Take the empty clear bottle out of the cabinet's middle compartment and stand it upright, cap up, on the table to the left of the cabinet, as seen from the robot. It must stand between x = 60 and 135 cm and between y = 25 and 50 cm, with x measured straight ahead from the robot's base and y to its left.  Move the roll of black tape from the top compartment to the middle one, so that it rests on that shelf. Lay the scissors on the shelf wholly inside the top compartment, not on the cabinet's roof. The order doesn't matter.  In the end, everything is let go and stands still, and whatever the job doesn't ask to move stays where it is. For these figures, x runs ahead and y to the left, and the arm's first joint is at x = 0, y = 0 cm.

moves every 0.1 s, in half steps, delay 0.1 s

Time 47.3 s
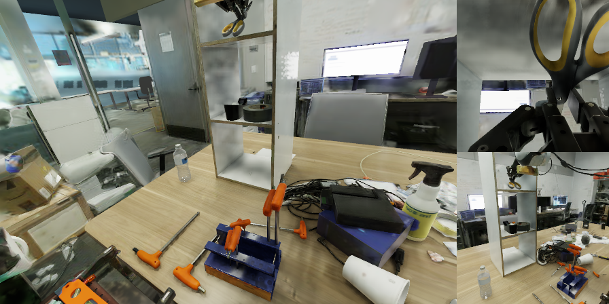C525 R518464458542558570415499552021e438454310

R537544548491502501490
R533550538489502502490
R532556533489502502490
R529558530487502500490
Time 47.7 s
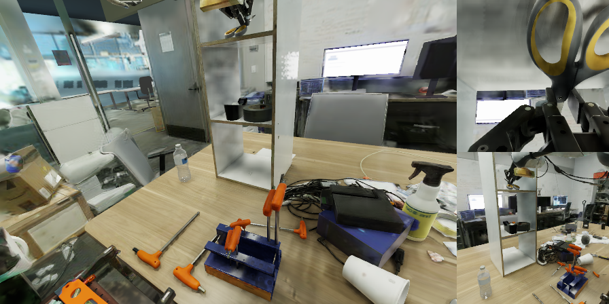C525 R520469463539563567415497553021e442461317

R530560528487500500490
R527548525491500496490
R525536520493500495490
R524526515496500494490
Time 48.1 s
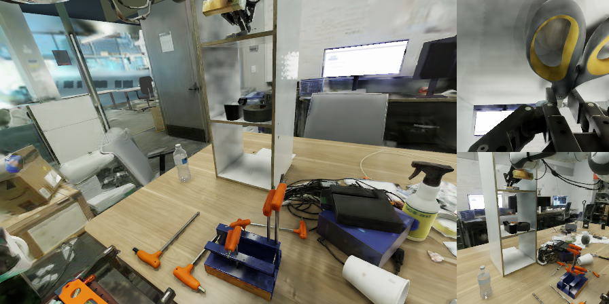C525 R521474465537567564415497553021e444465321

R521520512496500492490
R519518511496500492490
R520518510496500492490
R518518509498502493490
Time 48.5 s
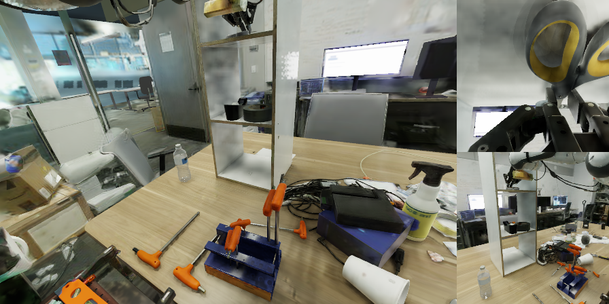C525 R522475466537567564415497553021e445467323

R514514507
R509510504
R506502502
R502496501
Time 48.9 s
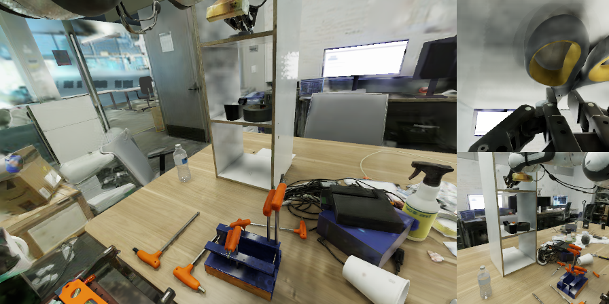C525 R524477467539568562415500553021e445469324

R500494500
R500494500
R497494501
R497496501
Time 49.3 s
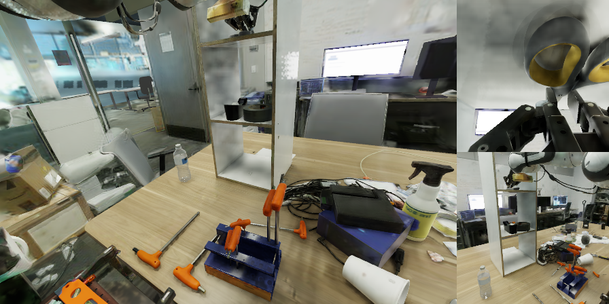C525 R525477467540567562415501553021e446469324

R496496500
R496496499
R496498499
R496500499
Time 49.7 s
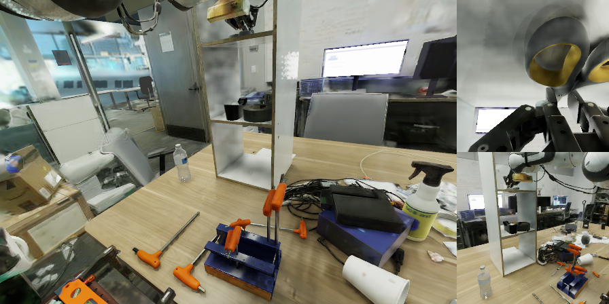C525 R525477467540567563415500553021e446469324

R497500497
R497500497
R497500497
R497500497
R497500497
R497498497
R497498497
R499498497
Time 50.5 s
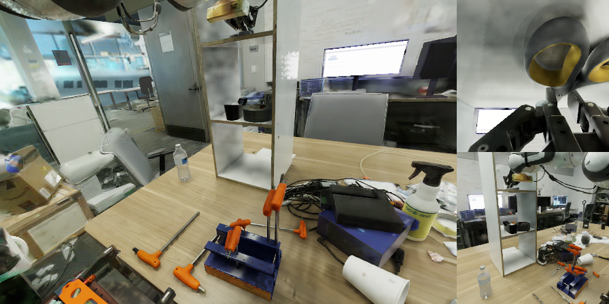C525 R524477467540567563416500554021e445469324

R499500497497500501529
R501500498497500501529
R501502498497500501529
R501502498497500501521
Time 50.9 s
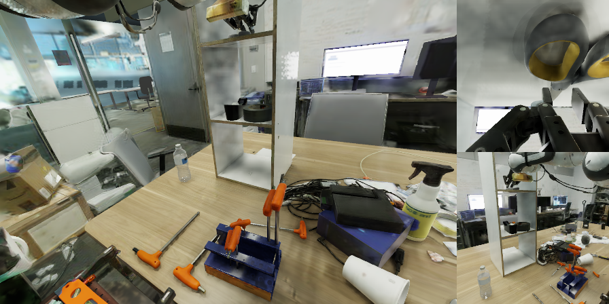C525 R524477467540566563416500554034e445469324

R501504498497500501512
hold
hold
hold
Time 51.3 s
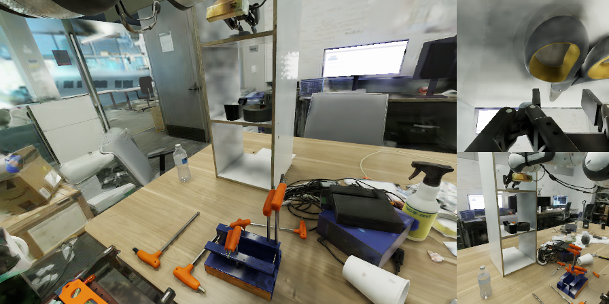C525 R524477467540567563416500554050e445469324

hold
hold
hold
hold
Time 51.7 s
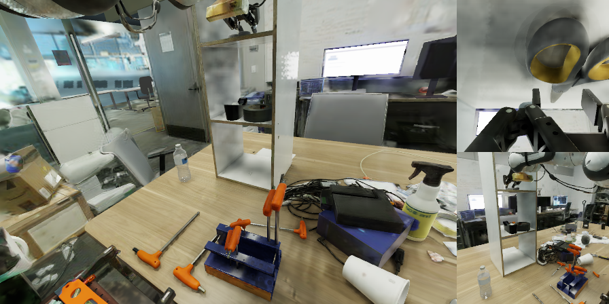C525 R524477466540568562416500554050e445469324

hold
R495480496
R490458488
R468440454503498499500
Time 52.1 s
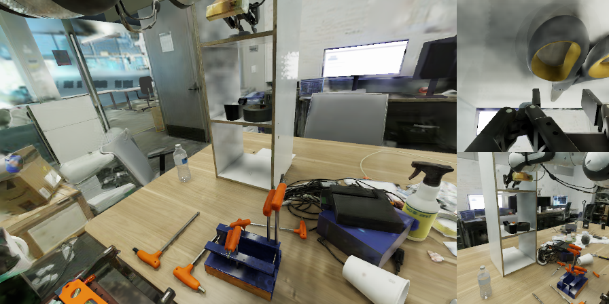C525 R524476466540567562416500554050e445468323

R448432423
R422444383503498499500
R404458351
R402484344502498501500
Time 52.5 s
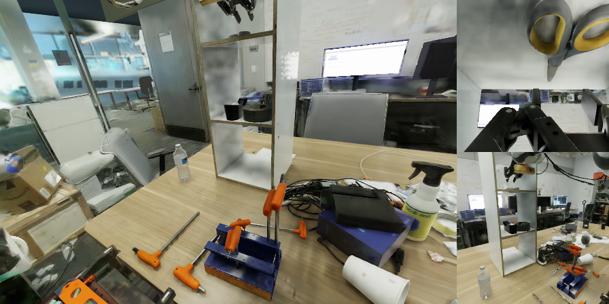C525 R518459458541563566416499553050e439458314

R403530342495500502500
R419582369488500504500
R438600398490500503500
R463574433
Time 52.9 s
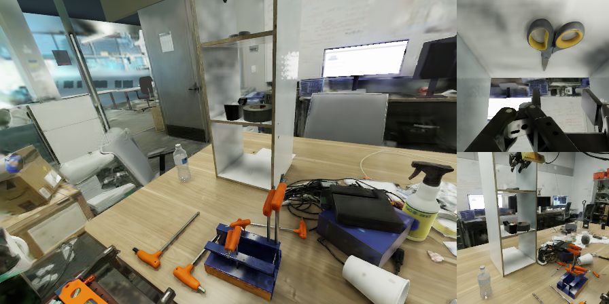C525 R508455442541564565416500554050e429445299

R481540454
R490518469
R495508479
R495504485
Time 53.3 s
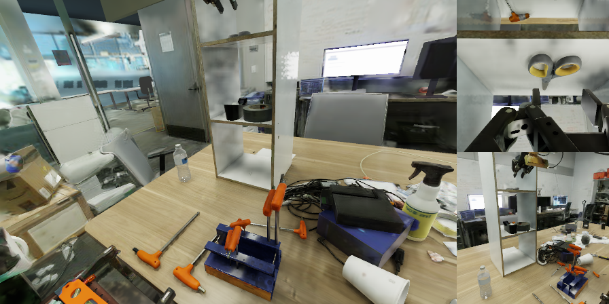C525 R505462437541565564416500554050e423442292

R496506488
R496508492
R496508499
R497504501
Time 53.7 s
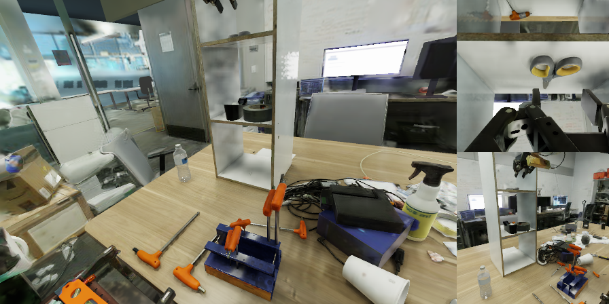C525 R504462435541564565416500554050e422442291

R499500504
R500498504
R502498505
R502498505
R502498505
R502498505
R503498503
R503498503
R503498503
R502498505
R502498505
R502498505
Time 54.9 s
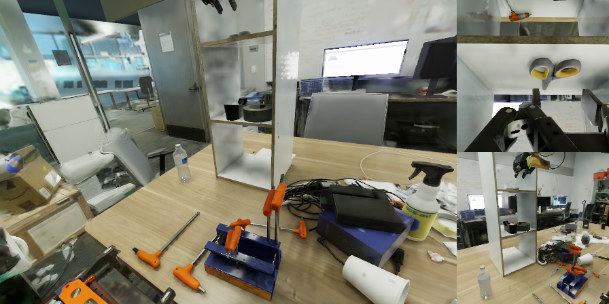C525 R504462435541564565416500554050e422441290

R500500504
hold
hold
hold
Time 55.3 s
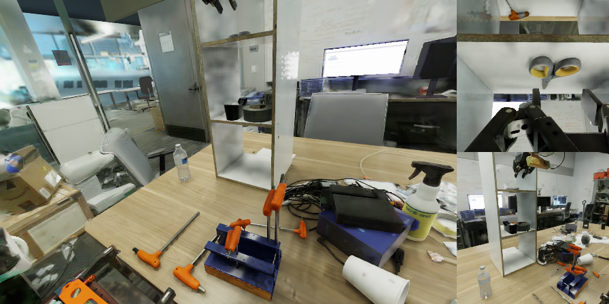C525 R504462435541564565415500553050e422442291

hold
hold
hold
hold
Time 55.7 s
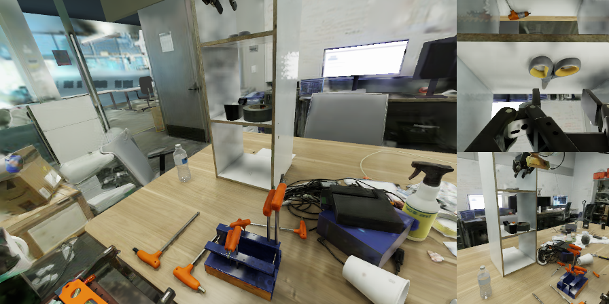C525 R504462435541564565415500553050e422442291

done
